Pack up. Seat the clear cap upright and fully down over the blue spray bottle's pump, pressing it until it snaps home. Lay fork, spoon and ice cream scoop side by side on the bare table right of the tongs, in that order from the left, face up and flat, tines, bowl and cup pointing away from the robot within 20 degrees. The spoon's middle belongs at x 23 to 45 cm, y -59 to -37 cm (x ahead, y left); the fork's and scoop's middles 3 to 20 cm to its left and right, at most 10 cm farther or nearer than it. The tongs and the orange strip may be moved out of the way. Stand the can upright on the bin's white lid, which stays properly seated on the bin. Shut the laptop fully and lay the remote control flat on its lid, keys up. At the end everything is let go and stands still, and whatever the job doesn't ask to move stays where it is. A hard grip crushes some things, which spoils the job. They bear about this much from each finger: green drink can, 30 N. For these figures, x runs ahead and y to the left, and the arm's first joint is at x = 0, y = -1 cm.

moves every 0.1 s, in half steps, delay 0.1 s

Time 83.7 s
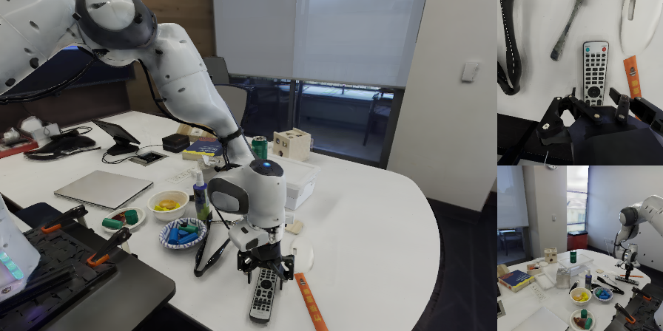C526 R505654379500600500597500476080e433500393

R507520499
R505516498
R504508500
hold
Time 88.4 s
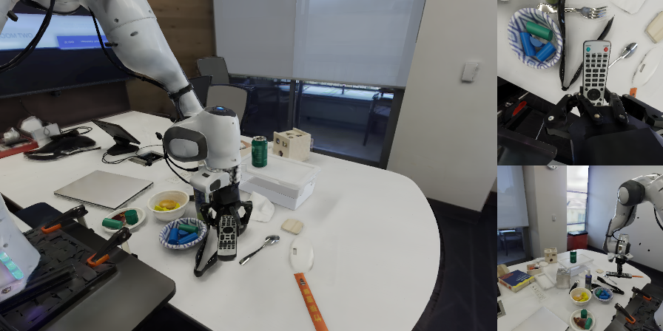C526 R477628403500600499600500507049e407473400

R352430602503468499490
R353442604503470499490
R354448607503470499490
R358458609505470498490
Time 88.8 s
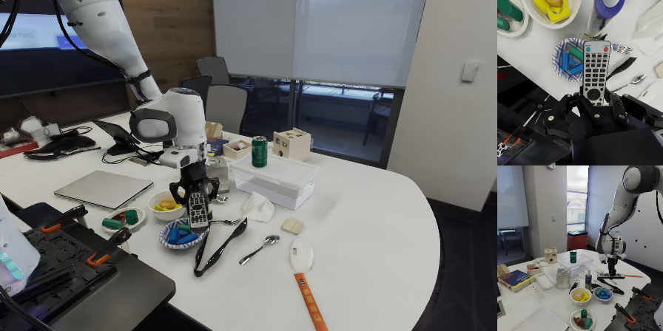C526 R454621419499600498597501526049e391464399

R359462609505470498490
R361470610505470498490
R362474615504472500490
R362480619504472500490
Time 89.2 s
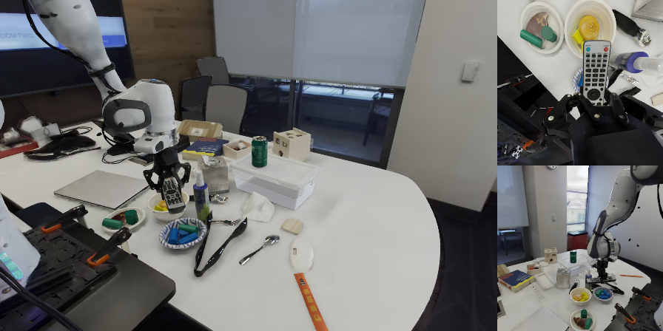C526 R428617438499600498589501546049e377459398

R361486621503472499490
R362490624503472499490
R364494629503470499490
R365504631503470499490
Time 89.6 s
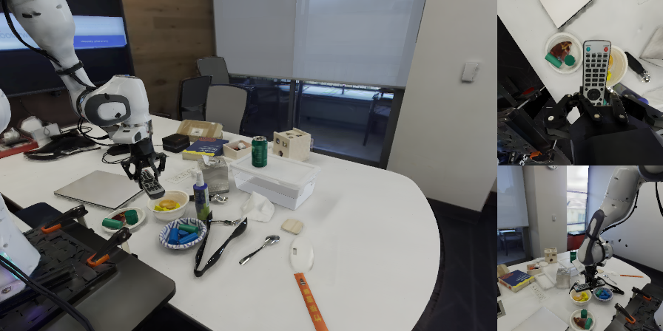C526 R408616452500600499581500559049e368459398

R368512630500470500490
R370524631498472499490
R369532633498472499490
R371544634498472499490
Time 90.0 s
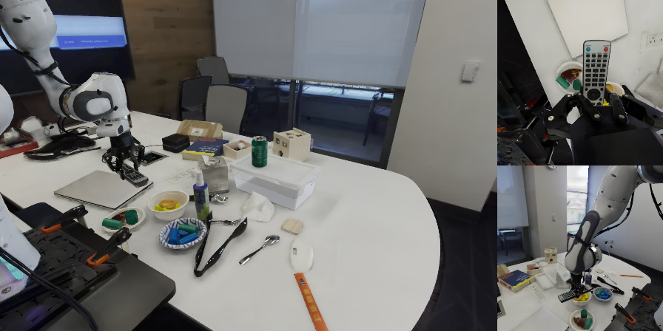C526 R383617471500600501567500574049e358463403

R368552635498470499490
R371564634498470499490
R371574634496470498490
R373582633497472497490
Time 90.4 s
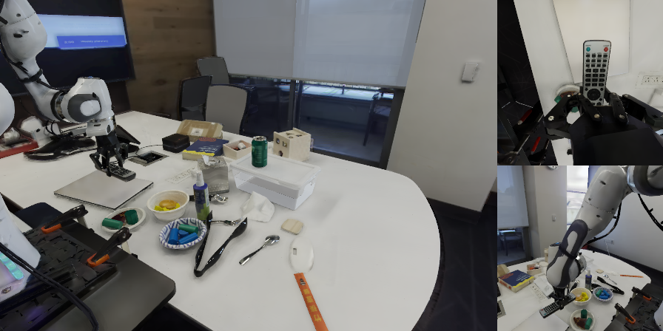C526 R361623487499600501552500585049e349473410

R373586635499472497490
R391586621498476499490
R407584606498480499490
R442584580498488499490
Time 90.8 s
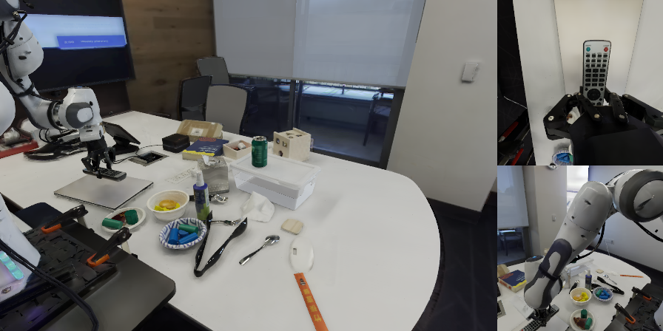C526 R344633500500600501539500592049e343485417

R468584560
R487578540
R496572531
R498552525
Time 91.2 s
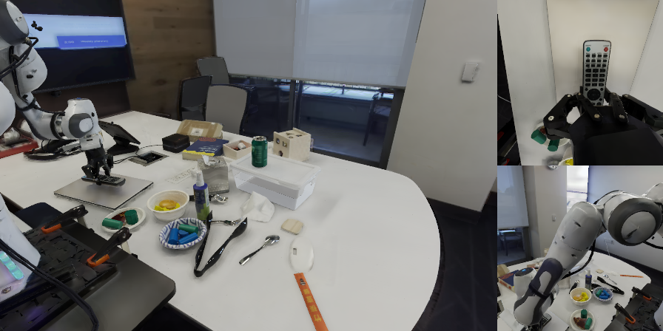C526 R339644506501600500534499594049e339497422

R496536524501506503490
R496524524500506504490
R496518524500506504490
R497512523502506505490
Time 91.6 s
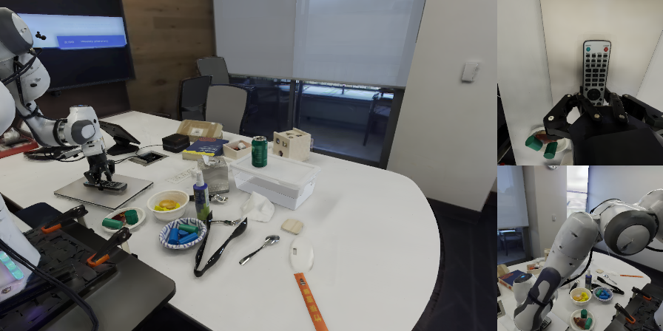C526 R339650507502600499533500594049e339503424

R496508520500506504490
R497508518500506504490
R497508516500506504490
R497508516500506504490
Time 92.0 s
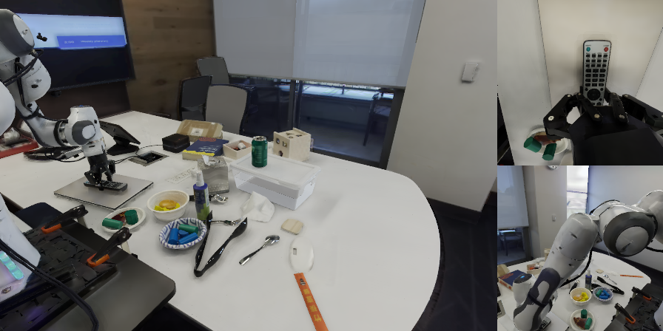C526 R339650507502600500533500594049e339503424

R499506513500506504490
R501504509
R500504504
R498504499
